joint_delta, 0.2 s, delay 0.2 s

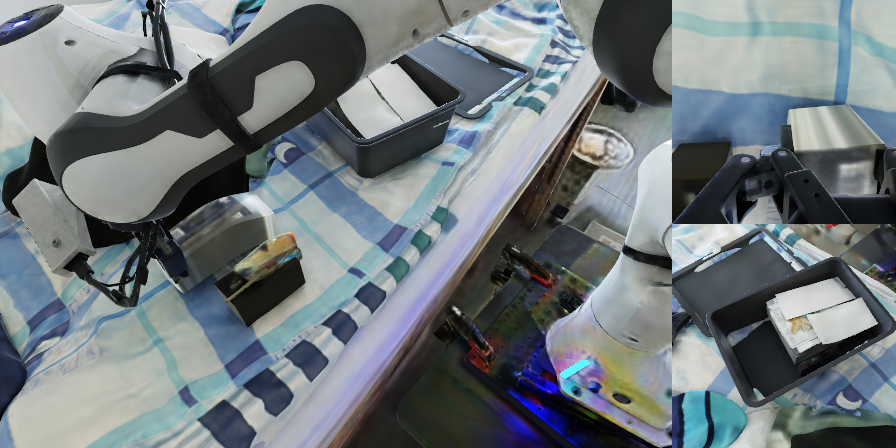R joints 39 24 2 -95 -1 117 133, 502 433 70, 0 0 -100, 100 -4 0, 50. Camera 76 495 563, 48 -43 -76, -70 -71 -3

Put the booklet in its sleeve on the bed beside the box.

R500500499500501497500466
